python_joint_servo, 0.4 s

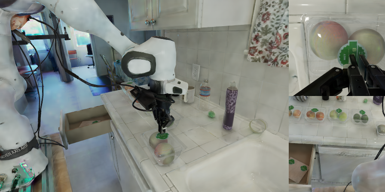R joints -19 12 -9 -124 4 135 -24, 490 -258 114, 0 2 -100, 11 99 2, 10. Camera 166 -698 489, 46 80 -38, 85 -52 -6
arm.servo_j([-0.334, 0.204, -0.159, -2.169, 0.074, 2.359, -0.418])
arm.gripper.move(0.010)

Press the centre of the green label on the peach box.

arm.servo_j([-0.334, 0.265, -0.159, -2.164, 0.074, 2.416, -0.419])
arm.gripper.move(0.000)
